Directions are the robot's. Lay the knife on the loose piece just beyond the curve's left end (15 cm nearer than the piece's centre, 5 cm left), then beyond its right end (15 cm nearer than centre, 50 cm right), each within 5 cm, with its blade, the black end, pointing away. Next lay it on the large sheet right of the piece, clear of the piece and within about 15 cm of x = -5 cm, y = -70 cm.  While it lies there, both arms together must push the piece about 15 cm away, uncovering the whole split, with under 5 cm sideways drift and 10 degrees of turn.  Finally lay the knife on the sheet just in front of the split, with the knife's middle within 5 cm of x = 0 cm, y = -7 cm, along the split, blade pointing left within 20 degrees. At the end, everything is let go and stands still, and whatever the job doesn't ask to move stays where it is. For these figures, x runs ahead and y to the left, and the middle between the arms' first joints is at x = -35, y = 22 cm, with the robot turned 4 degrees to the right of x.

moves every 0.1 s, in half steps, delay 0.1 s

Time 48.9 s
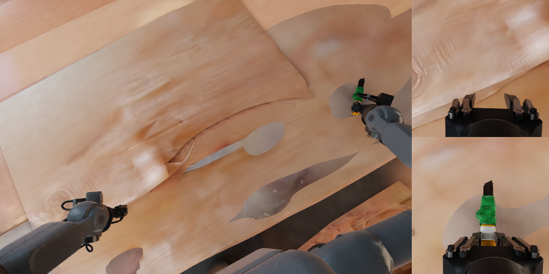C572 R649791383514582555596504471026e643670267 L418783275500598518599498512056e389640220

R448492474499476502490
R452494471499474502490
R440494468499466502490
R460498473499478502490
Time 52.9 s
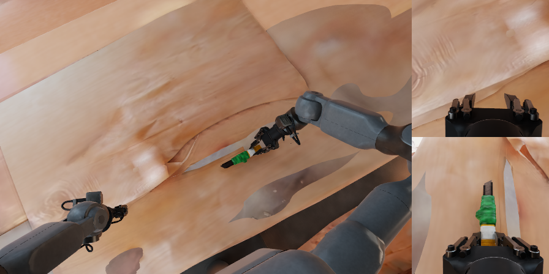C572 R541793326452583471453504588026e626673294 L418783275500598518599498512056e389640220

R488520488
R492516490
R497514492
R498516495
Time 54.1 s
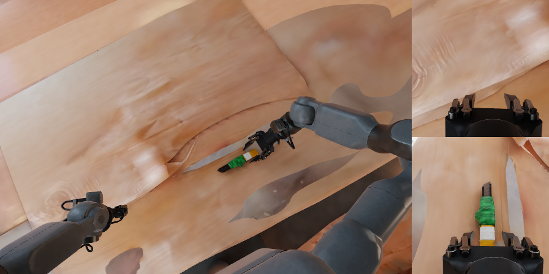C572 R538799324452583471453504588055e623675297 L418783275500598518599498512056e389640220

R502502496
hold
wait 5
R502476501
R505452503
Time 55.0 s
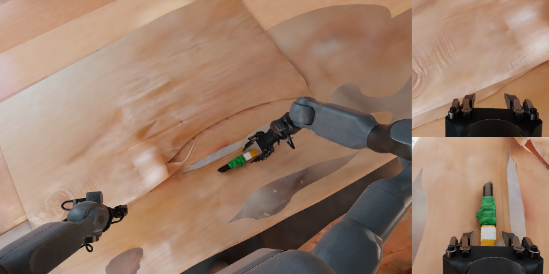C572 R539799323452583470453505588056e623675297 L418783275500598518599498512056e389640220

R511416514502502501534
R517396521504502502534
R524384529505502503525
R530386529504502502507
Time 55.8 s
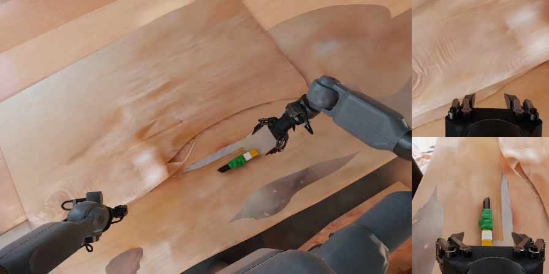C572 R545772327452583471453504588089e633670286 L418783275500598518599498512056e389640220

hold
hold
hold
hold
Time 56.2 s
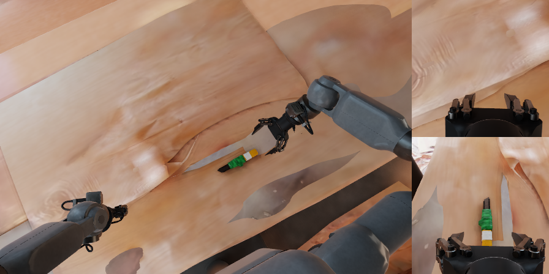C572 R545772327452583471453504588089e633670285 L418783275500598518599498512056e389640220

hold
hold
hold
hold
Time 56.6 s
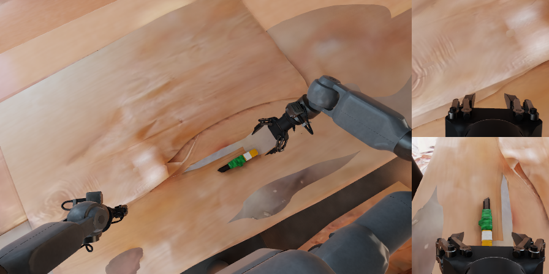C572 R545772327452583471453504588089e633670285 L418783275500598518599498512056e389640220

hold
hold
hold
hold
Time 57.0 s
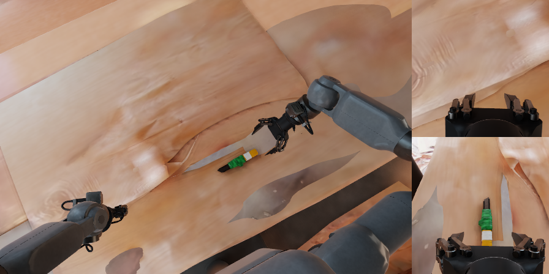C572 R545772327452583471453504588089e633670285 L418783275500598518599498512056e389640220

done
